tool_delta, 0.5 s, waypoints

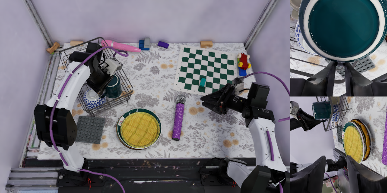R 253 759 424, -73 35 58, 35 93 -12, 36. L -190 817 499, 18 96 21, 72 1 -69, 13. Camera 979, 1 87 50, 100 -1 0

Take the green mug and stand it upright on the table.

R500500500500500500501 L508499490500504501487
